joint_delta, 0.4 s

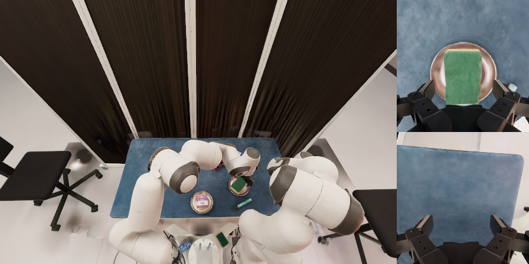R joints -48 -4 10 -156 1 153 2, 316 -497 113, 0 -1 -100, -100 -7 0, 85. L joints -24 35 -32 -110 27 138 -73, 365 -259 79, 0 -1 -100, -69 -72 0, 85. Camera -112 26 1153, 64 -1 -77, -2 -100 0

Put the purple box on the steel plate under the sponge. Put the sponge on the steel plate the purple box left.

L518469478496474472518500
